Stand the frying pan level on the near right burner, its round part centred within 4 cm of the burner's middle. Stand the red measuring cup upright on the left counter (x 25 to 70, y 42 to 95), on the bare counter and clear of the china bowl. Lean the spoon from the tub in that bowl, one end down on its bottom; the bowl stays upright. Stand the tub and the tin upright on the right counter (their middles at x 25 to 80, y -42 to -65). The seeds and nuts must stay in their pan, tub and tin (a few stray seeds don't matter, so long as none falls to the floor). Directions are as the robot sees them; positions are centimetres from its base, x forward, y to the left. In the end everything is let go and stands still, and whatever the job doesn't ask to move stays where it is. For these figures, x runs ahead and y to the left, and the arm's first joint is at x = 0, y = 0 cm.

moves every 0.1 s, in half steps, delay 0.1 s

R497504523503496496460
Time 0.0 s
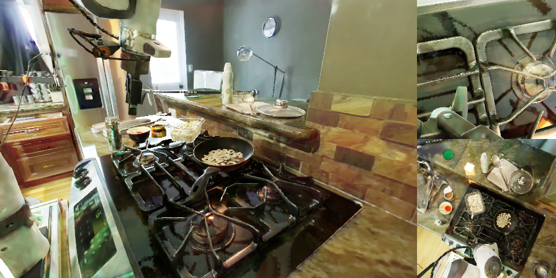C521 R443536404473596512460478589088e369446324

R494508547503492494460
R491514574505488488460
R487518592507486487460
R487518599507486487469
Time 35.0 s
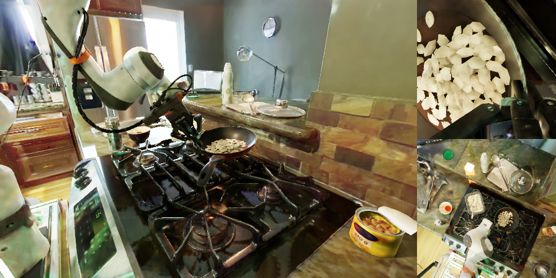C521 R495566414555583494419555517005e397444350

R487478489491496508495
R492494491494496506495
R492504491494498506495
R492506491495498507495
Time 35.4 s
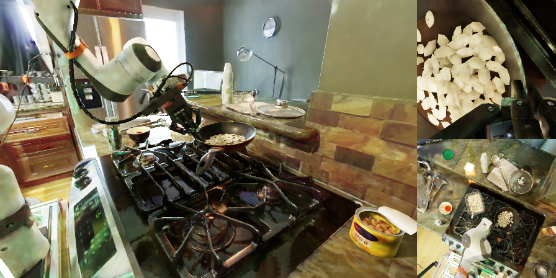C521 R495562413554583492418555516005e393444349

R492506491497498506495
R493504492496498505495
R495504496
R496502497
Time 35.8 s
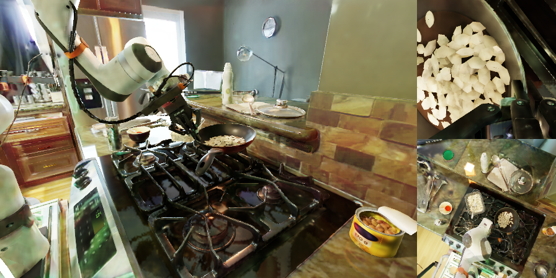C521 R494563412552585491417553514005e393444349

hold
hold
hold
hold
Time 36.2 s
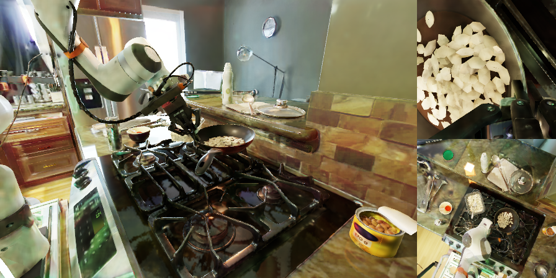C521 R494563412552585491416553514005e393444348

R499500482500506500495
R498500467500514500495
R492500440500524500495
R489498419500534500495
R486498405501540497495
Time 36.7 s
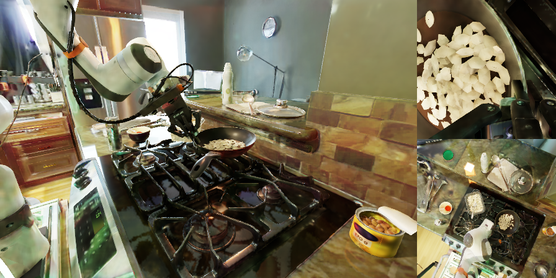C521 R493564406549586485417551520005e392443348

R484496399501544497495
R486496414501536497495
R486496414501538497495
R487496411502540495495
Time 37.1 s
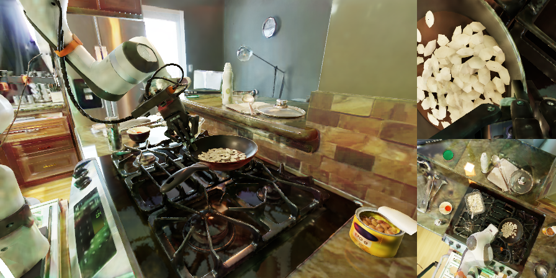C521 R491564392545586476421551534005e387443345

R491498423502536495495
R490498416500536496495
R489498412500540496495
R491498423500536496495
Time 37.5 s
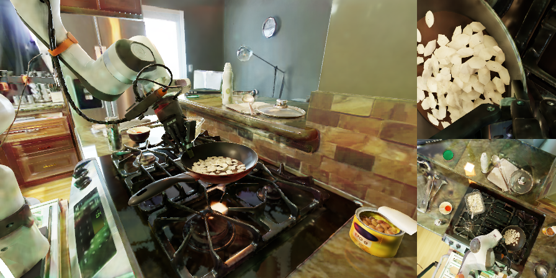C521 R489565380540586468428551547005e384443344

R491500418500536496495
R491502418500536496495
R492502433500530496495
R493512442500526496495
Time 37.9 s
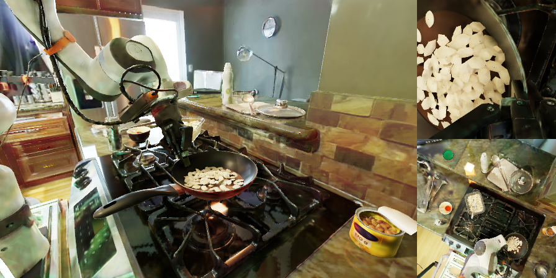C521 R488566369534586462436551557005e382443343

R494520453500524496495
R497518465498518497495
R500524472497514495495
R505526481497512495495
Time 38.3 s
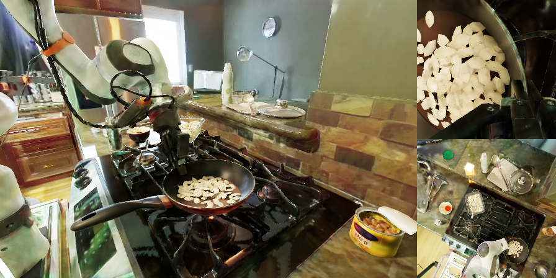C521 R486568364530586459440550562005e382443343

R507530484497510495495
R510530490498508497495
R512530493500504496495
R512528498
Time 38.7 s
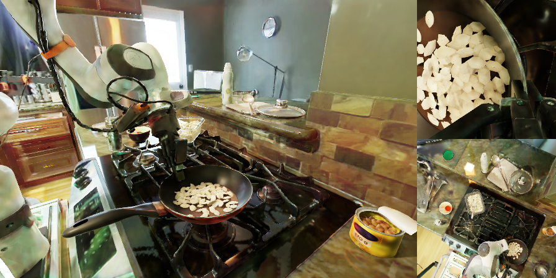C521 R485571362529586458442551564005e384443343

R514528501500502496495
R513530502500502496495
R514528504502502495495
R514522504502502495495
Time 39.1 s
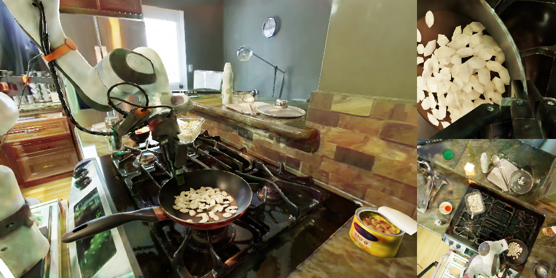C521 R485573361529586457442551563005e386443344

R514518504502502495495
R514514504502502495495
R515512506502502495495
R515510506501502493495
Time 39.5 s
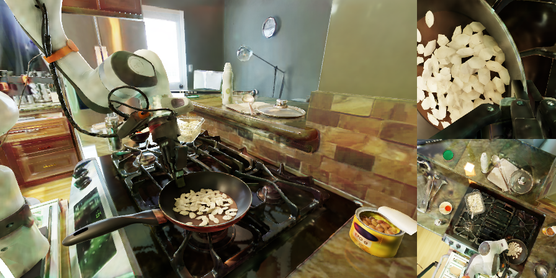C521 R485574361529586457443551564005e387443344

R512510505
R509508504
R506504503
R505498502
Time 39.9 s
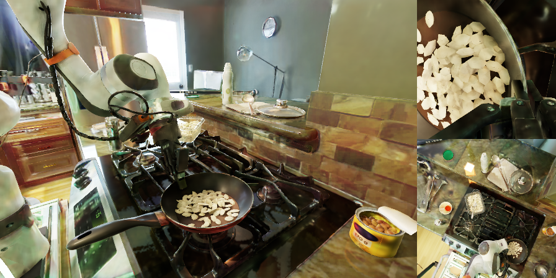C521 R486576362530585457444552564005e389443345

R505496502
R503496501
hold
hold
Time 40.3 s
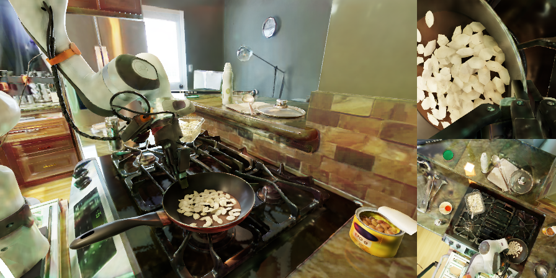C521 R487575362531585457444552565005e389443345

hold
hold
R496500497498500501525
R496500497498500501525
R496500497498500501524
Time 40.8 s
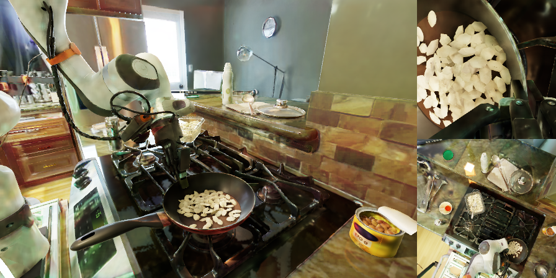C521 R488575362531585457444553564015e389443345

R494502497499500503515
R491504496499500503506
R492504498
R492504498
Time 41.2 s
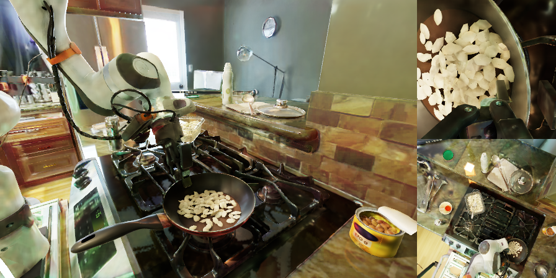C521 R488575362531585457445553564030e389443345

R493504499
R493504499
R494504501
R494502501
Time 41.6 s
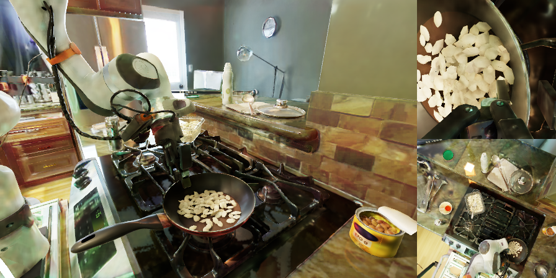C521 R487575361531585457444553564029e389443345

R497502502
R491480512
R483458523
R476436539503502501500
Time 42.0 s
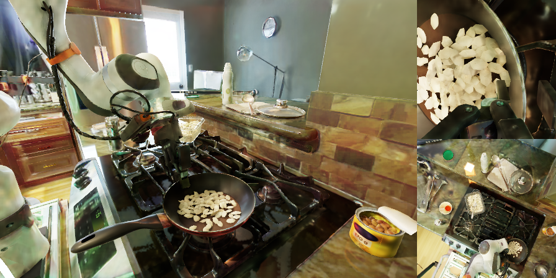C521 R486575363529585457444552564029e387443345

R470420549
R466426563503508501500
R462440572505512502500
R463456578506514503500
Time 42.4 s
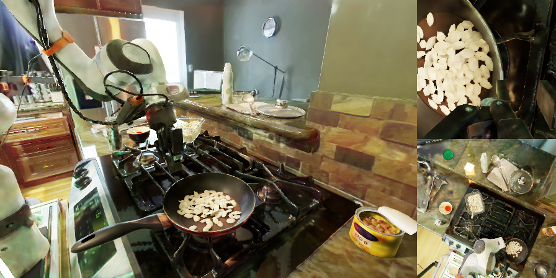C521 R480565371527586458446550567029e380443343

R464470582508516507500
R465478584508520507500
R466480586508524507500
R476488568506522506500
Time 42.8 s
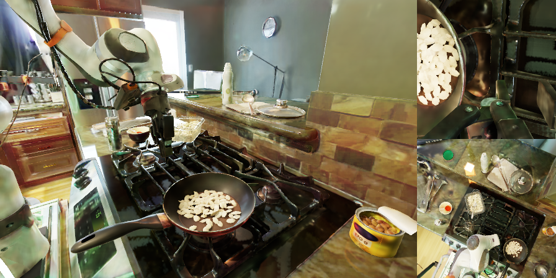C521 R472561383521589460448545573029e378444343

R478492572506522506500
R477494577506524506500
R471492587507526508500
R478494575506522506500
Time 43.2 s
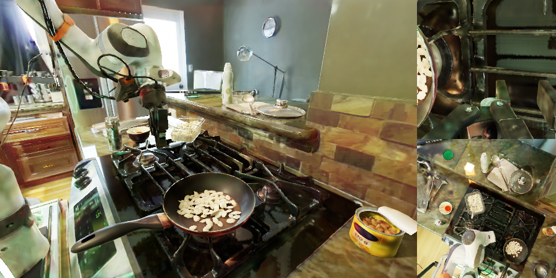C521 R466559393515591462453540578029e380444344

R479492576506522506500
R476492580507524508500
R471490587507526508500
R479492574506522506500
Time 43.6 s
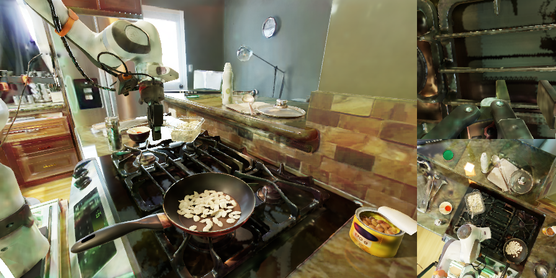C521 R461557404509593465458536583029e383443346

R479492576506524506500
R476492580507526508500
R470490590508528509500
R480492575504522507500
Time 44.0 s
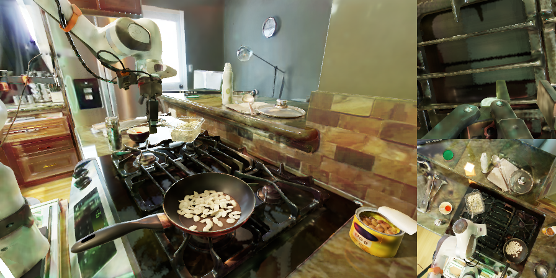C521 R456555413504595468463531588029e386443348

R479492576504524507500
R477494582505526509500
R470492590507528508500
R480494575504522507500
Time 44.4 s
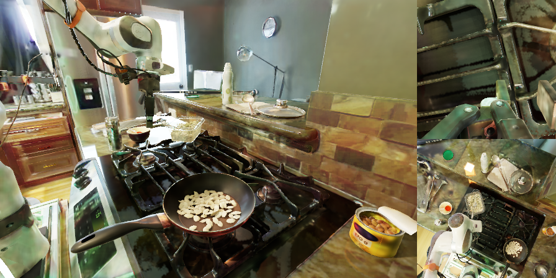C521 R449553425497596472471526592029e390444351

R479492576504524507500
R476492580505526509500
R472490589508528509500
R480492575505524509500
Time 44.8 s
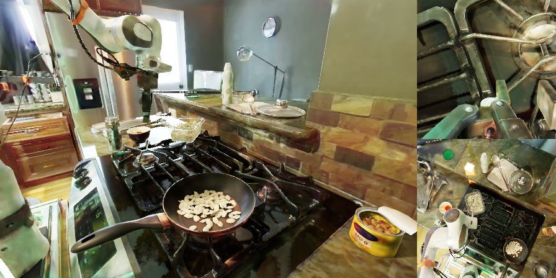C521 R444552436492597477477521595029e393444354

R480492578504524507500
R477492582505526509500
R471492592506528510500
R480494575503524510500
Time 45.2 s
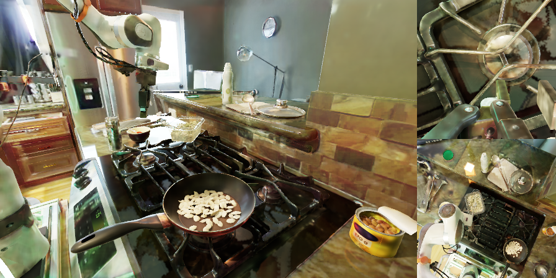C521 R438550446487597482485516598029e397445357

R481500577503524510500
R477504582503526510500
R473506591506528510500
R481506580504524507500
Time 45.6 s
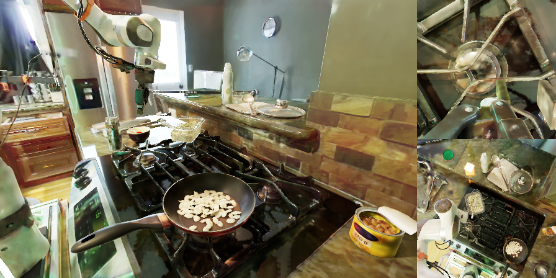C521 R432549456481597486492513599029e401447360

R484512585507526508500
R483518592507528508500
R477522602509530509500
R484522587507526508500
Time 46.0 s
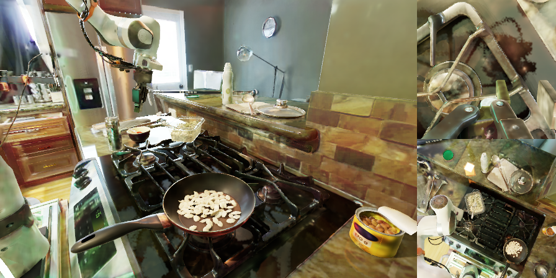C521 R426549467477597491500509600029e404449364

R484528587507526508500
R482532590508528509500
R478536600509530509500
R485532584507526508500
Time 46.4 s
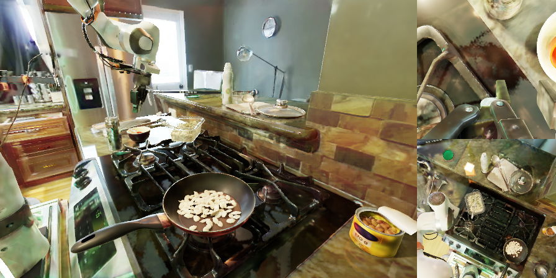C521 R421552477473596497508506600029e408451369

R486534581507526508500
R489534578507526508500
R492534576507526508500
R493534568505524509500
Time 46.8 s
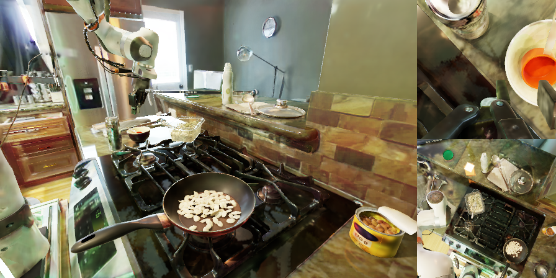C521 R416556486470595502515502599029e411454373

R498530561504520507500
R504524548503518505500
R508520543502516503500
R508518539502516503500
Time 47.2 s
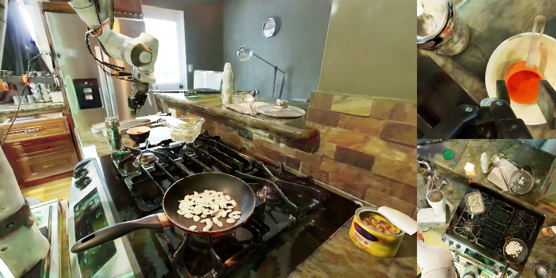C521 R413559491467594505519501598029e413456376

R508518539502516503500
R508520539502516503500
R507520537502516503500
R509520536502516503500
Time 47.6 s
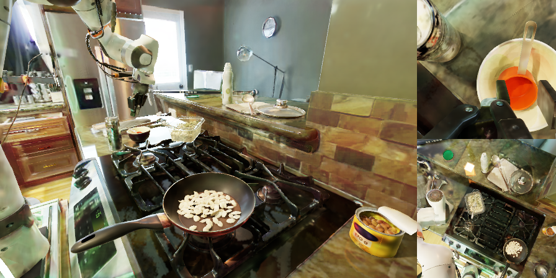C521 R412560493467594507521501598029e413457378

R510518534501516502500
R514516529501514502500
R516514525501512502500
R517512522501512502500
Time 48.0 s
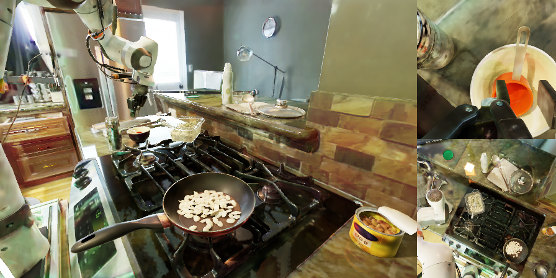C521 R411561495466594508523500597029e414458379

R519512521501512502500
R518512520500512500500
R518512520500512500500
R516512516500510500500
R513510511500506500500
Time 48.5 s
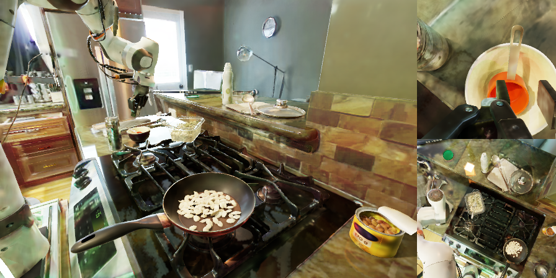C521 R412562497466594510527500596029e415459379

R508506507
R504502503
hold
hold
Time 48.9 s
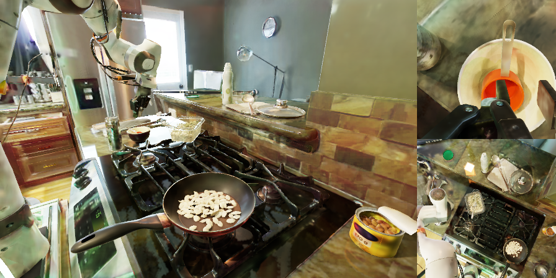C521 R413563498466593510528500596029e416460380

R501498497
R503498496
R503498496
R502498495
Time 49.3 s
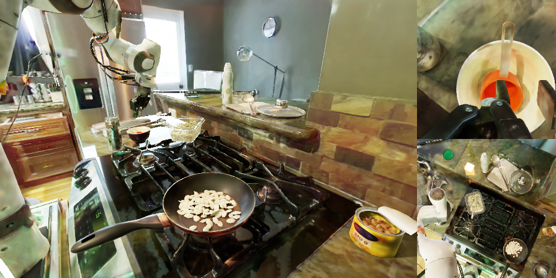C521 R413562498466593510528500596029e415460380

R502498495
R502498495
R500498496
R500498496
R500498496
R500498496
R500498496
R500500496
R500500496
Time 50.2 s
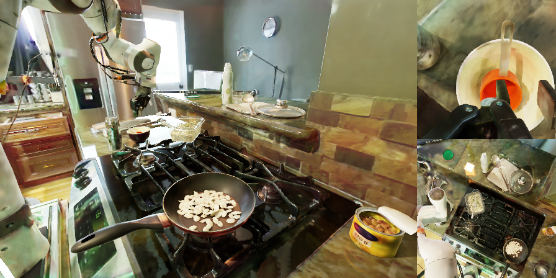C521 R413562498466594510528499596029e415460380

R500502496
R500502496
R493522495497502499491
R485542497498506497491
R478568501498508497493
R472586507500510496500
